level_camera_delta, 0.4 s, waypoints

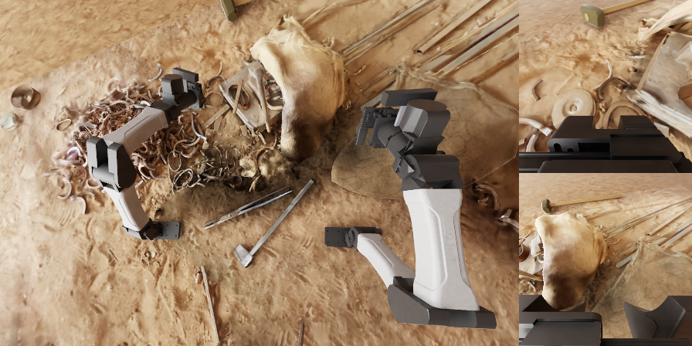R 261 584 205, 0 69 73, 100 -1 0, 74. L -335 793 445, 27 67 69, 93 0 -36, 9. Camera 794, -11 98 15, 99 11 0

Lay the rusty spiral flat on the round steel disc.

R500500500500500500500 L499477498498499501491
